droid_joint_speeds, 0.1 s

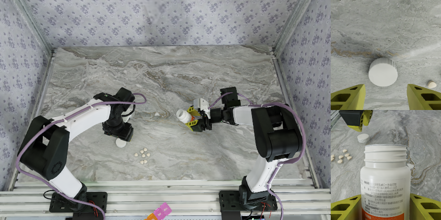R joints 9 102 44 -1 -66 -56, 299 -102 85, 6 93 -35, 100 -7 -1, 42. L joints -31 94 60 -55 1 -9, 240 166 57, 0 -1 -100, -34 -94 0, 41. Camera -164 -15 963, 50 0 -87, -1 -100 -1

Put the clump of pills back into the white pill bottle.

[0.00, 0.00, 0.00, 0.00, 0.00, 0.00, 1.00, -0.61, 0.03, -0.25, 0.26, 0.00, 0.03, 0.78]
